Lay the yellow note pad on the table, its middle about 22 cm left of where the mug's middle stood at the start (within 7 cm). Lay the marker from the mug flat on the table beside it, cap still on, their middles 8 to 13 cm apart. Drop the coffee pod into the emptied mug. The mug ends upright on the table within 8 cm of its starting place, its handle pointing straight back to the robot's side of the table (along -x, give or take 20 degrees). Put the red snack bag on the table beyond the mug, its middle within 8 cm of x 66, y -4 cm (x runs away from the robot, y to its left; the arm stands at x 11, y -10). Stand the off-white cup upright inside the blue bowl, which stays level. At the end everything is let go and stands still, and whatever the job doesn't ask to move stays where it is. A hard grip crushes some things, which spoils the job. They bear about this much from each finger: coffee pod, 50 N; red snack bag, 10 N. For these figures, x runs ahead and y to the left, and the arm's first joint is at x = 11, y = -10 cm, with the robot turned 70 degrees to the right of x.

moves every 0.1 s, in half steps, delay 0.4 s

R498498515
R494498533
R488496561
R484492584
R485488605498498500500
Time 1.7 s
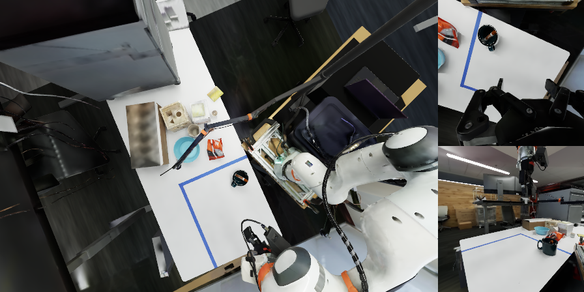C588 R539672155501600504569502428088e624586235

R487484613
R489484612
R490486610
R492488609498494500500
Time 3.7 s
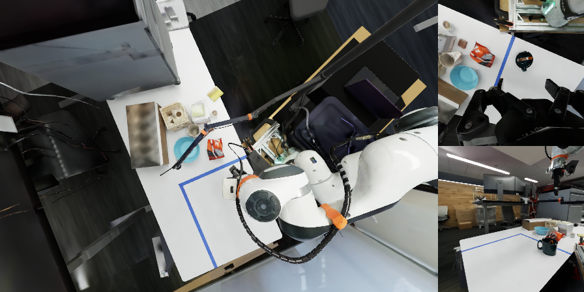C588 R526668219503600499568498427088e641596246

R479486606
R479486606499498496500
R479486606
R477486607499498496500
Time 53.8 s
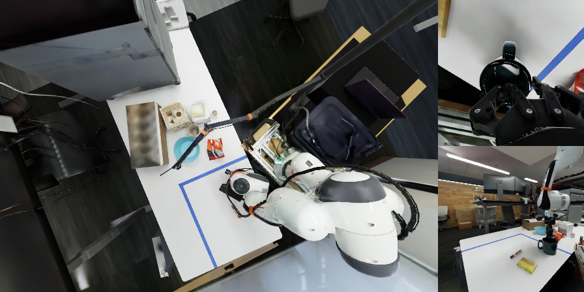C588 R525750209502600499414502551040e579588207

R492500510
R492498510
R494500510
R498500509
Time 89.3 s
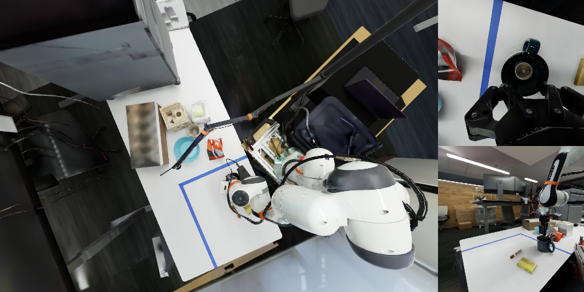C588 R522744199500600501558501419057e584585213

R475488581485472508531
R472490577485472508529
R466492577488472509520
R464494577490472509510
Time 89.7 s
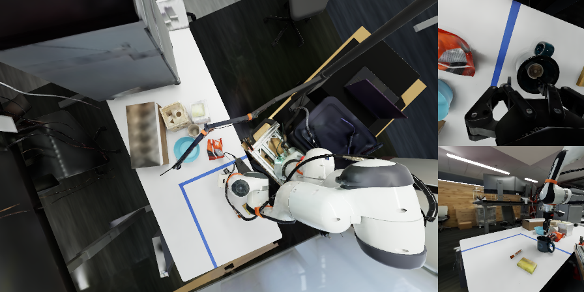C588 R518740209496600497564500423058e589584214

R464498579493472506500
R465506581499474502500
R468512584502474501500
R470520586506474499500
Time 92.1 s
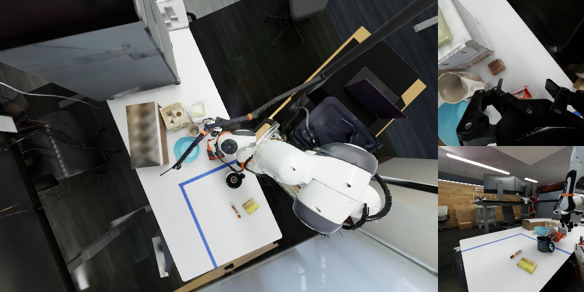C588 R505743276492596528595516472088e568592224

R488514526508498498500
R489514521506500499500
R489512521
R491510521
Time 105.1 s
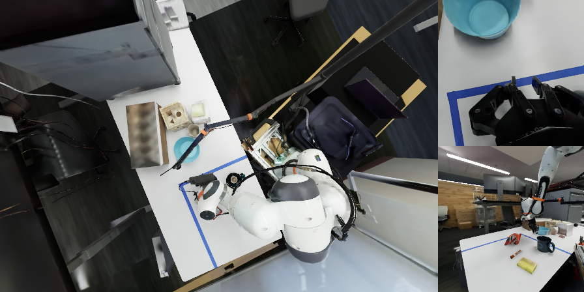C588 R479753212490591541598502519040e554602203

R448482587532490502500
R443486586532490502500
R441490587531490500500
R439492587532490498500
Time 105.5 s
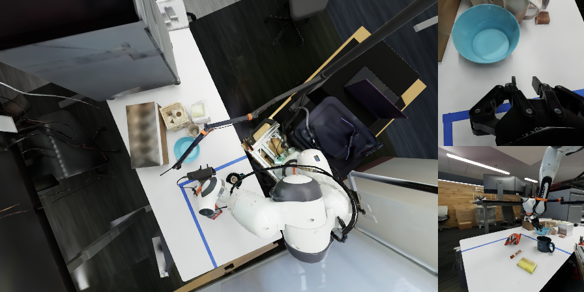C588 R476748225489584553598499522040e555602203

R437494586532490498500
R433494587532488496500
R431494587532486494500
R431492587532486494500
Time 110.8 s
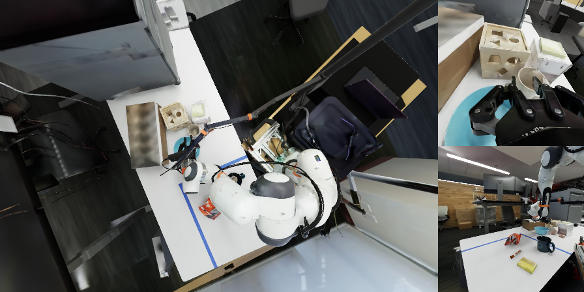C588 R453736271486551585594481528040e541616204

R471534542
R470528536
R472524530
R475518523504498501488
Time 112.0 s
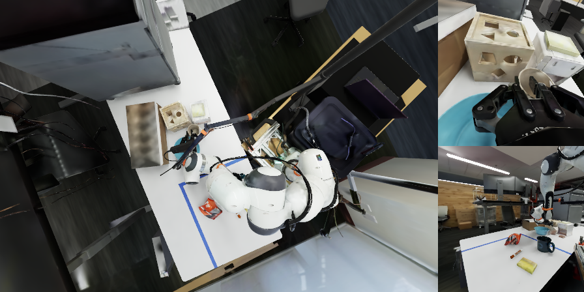C588 R454745281487553584594481527028e537622208

hold
R500498498500500500472
R501496498500500500472
R503496497500500500475
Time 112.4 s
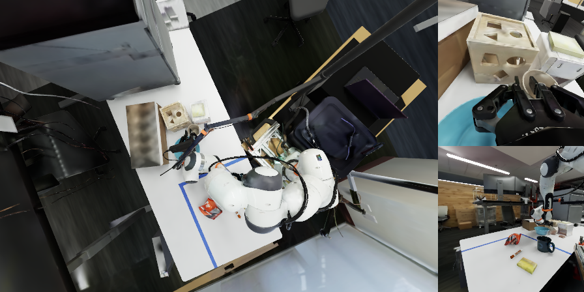C588 R451746282486551585594480528028e535624207

R505498497500500500485
R507500496500500498490
R508500498500500498490
R508500498500502498490
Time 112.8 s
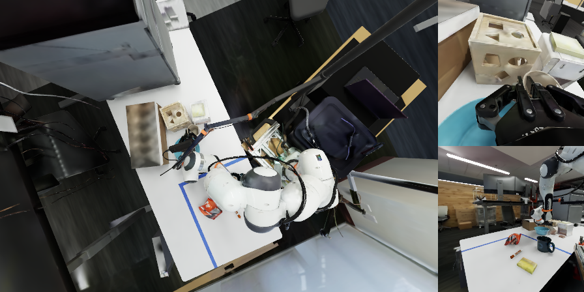C588 R450746283485551585594480528013e535625207

R508500498
R508500498
R508500498
R508500498
R514484490504500499490
R520468483509500502490
R530444470515500502490
R532420463520500505490
R530400462525498508490
R530392462525498510490
R529394468525498510490
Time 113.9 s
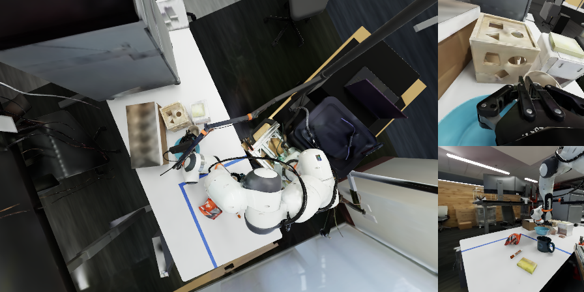C588 R452746281485550586594480528011e536624206

R528400472523498509490
R524414480518498508490
R519424485516498508490
R509442494512498507490
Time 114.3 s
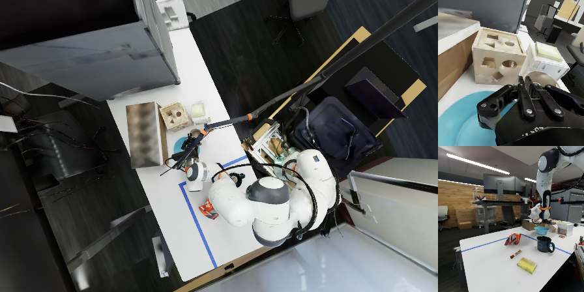C588 R456736274485540590594479525011e540619199

R502456501508496506490
R497466505505496505490
R494468508505498505490
R491470506505498505490
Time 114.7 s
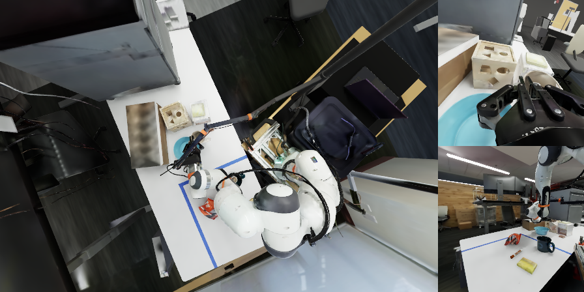C588 R460728270484533593595478524011e545614196

R491470504505498505490
R491474504503498505490
R494482501
R498490500
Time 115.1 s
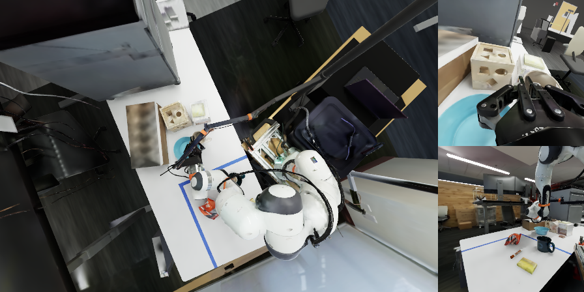C588 R461726270484531594595478524011e546613195

hold
hold
hold
hold
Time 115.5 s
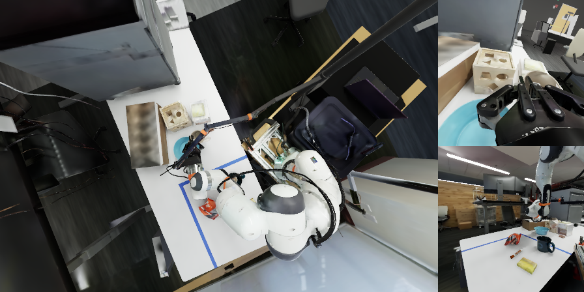C588 R460723270482530594595480524011e547612196

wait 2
R485504491
R470506481
R448508466
R431512455
R421518448501500498490
R417526447500502494490
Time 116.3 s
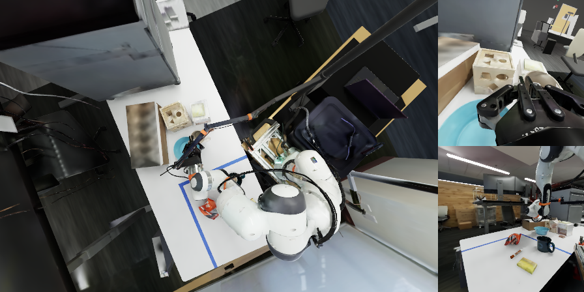C588 R460722270482529594595480525011e547612196

R415532447500502492490
R415536449498504492490
R422554453491504490490
R431572455483504488490
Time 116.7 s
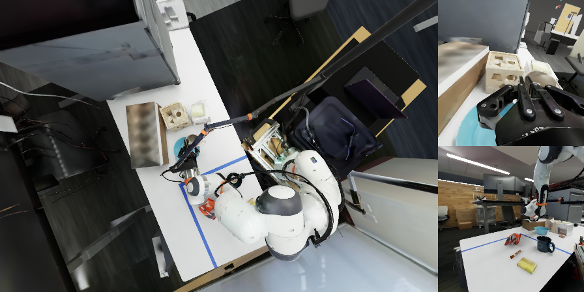C588 R452721263479529593595483527011e546614194

R449588468473506484490
R460594479469506483490
R468582489472504486490
R473578492474502488490
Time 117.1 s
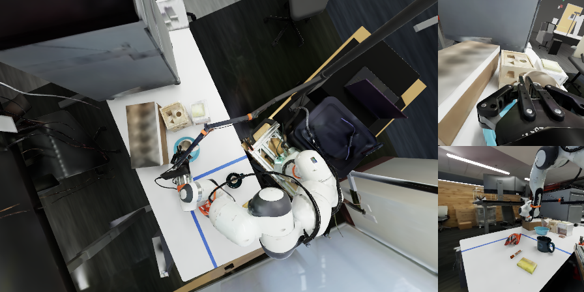C588 R442723255478530593594483528011e542620192

R479572491477502489490
R483570488477500489490
R483558488481500490490
R483554490485500491490
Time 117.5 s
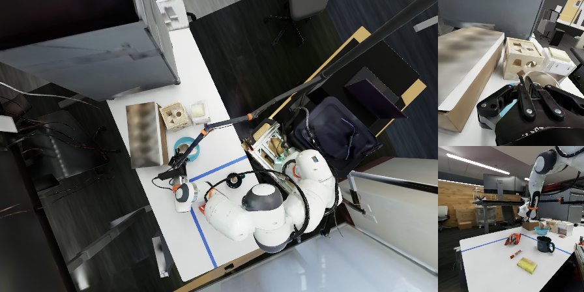C588 R438731252481540590594482528011e538624194

R484552492488500493490
R485554491488500493490
R485554491488500493490
R486554493488500493490
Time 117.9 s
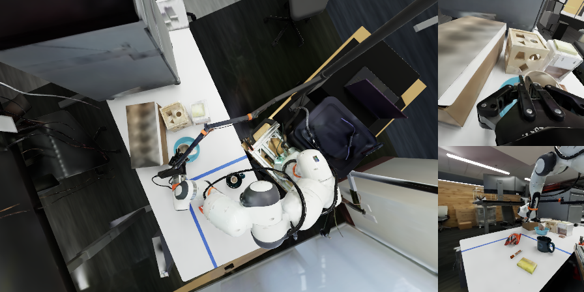C588 R437736251482545587594482529011e537626195

R486554493488500493490
R486550495488502495490
R486544495488502495490
R486540493488502495490
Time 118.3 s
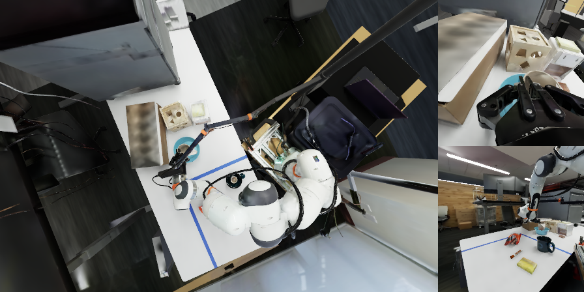C588 R437738251482546587594481529011e536627196

R486536493488500495490
R488536493488500495530
R488534495490500494530
R489530497492500494529
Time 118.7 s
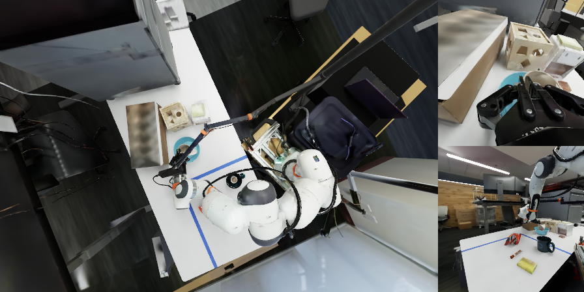C588 R437740251483546587594481529011e536629196

R491524498495500495520
R495516497498500499511
R500508498
hold
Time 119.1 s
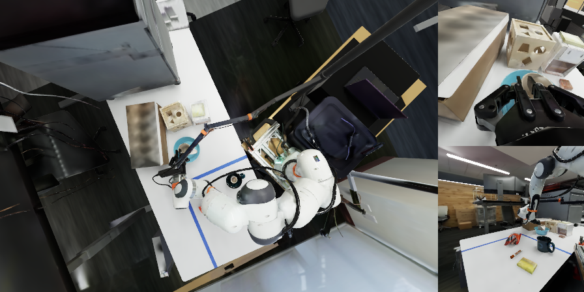C588 R436742250483549586594481529025e535630196

R501498498
R502494500
R502494500
R504496499
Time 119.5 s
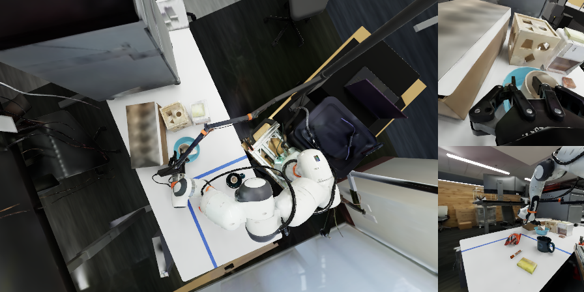C588 R435745250484551585593480530041e534632197

R504496499
R504496499
R504496499
R504496499
R504496499
R504496499
R504496501
R504496501
R504496501
R504496501
R504496501
R505496503
R505498503
R504498501
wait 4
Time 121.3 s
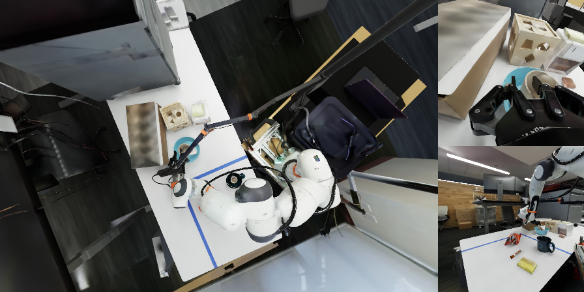C588 R435745250484551585593480530041e534632197

hold
hold
R501488487
R504476476
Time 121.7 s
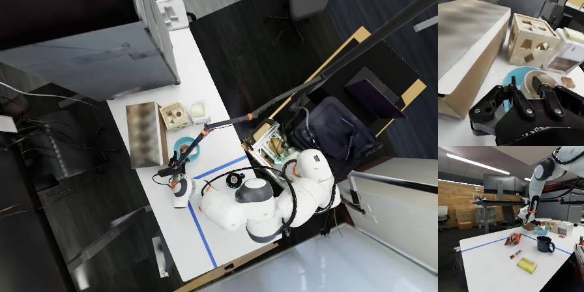C588 R435745250484551585593480530041e534631196

R508458457
R514444441
R518436432
R521434427
R527440425
R529446425499500494500
R532454428498500492500
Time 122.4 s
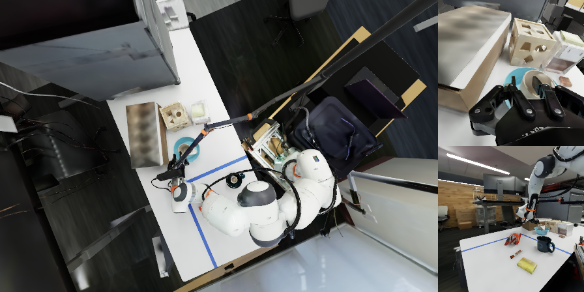C588 R435739244483550585594481530041e536628194

R531462435498500492500
R528472448498500492500
R524478457498500492540
R520482466498500492540
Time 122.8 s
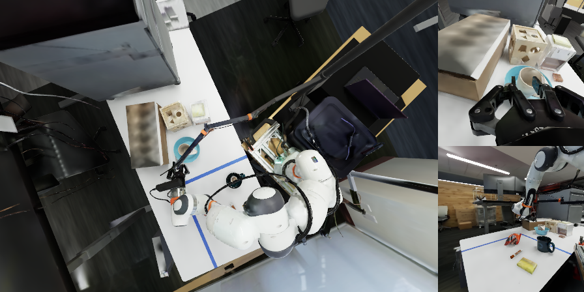C588 R438730232483550585594483529041e541622191

R516484473499498494540
R513486476500498494535
R512488481500500494526
R510488481500500494517
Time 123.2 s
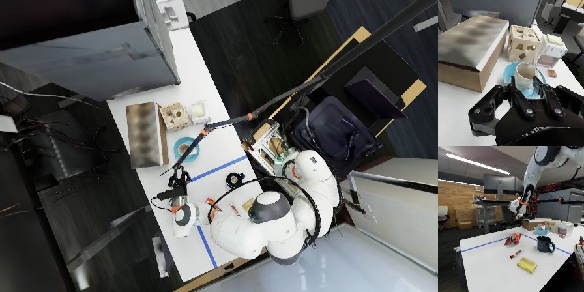C588 R442725223483550585594483529048e545618188

R510490481499500494507
R508488482
R508488484
R507490488
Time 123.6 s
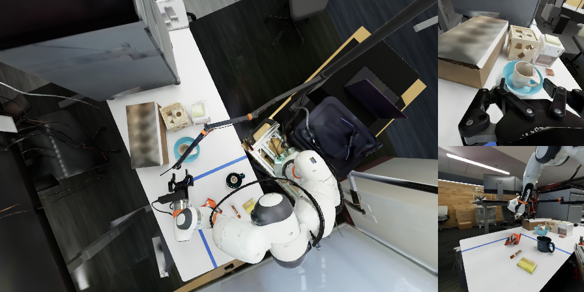C588 R443724220483550585594482529084e546617188

R504494493
R503496495
hold
hold
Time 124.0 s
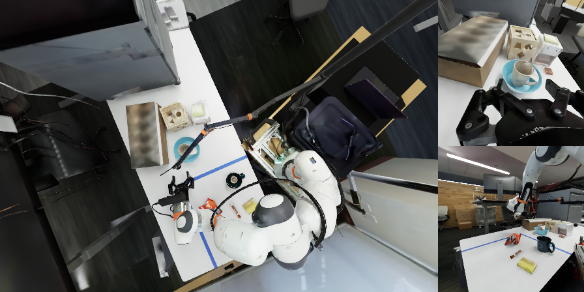C588 R444722218483550585594482529088e547616187

hold
hold
hold
hold
R497502503
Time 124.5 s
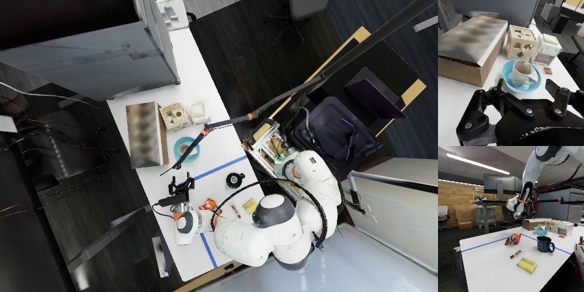C588 R445722217484550585594482529088e547616187

R497502503
R496502501
R496502499
R495500497
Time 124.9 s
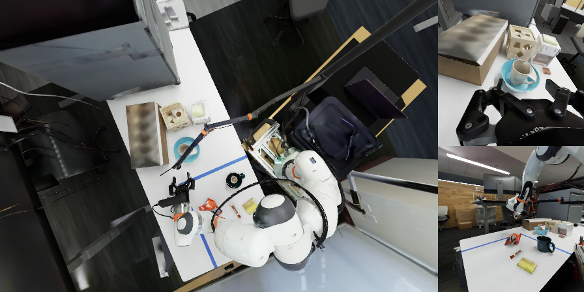C588 R445722217484551585593480529088e548615187

R496500499
R496500499
hold
hold
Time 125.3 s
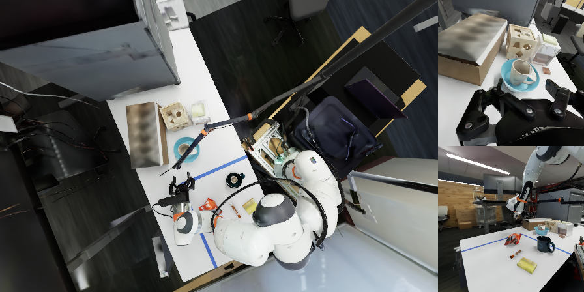C588 R445722217485551584593480529088e547615188

hold
hold
hold
hold
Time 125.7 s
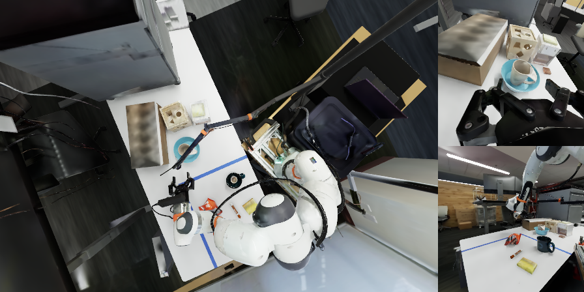C588 R445721217484551584594480529088e547615188

hold
hold
hold
hold
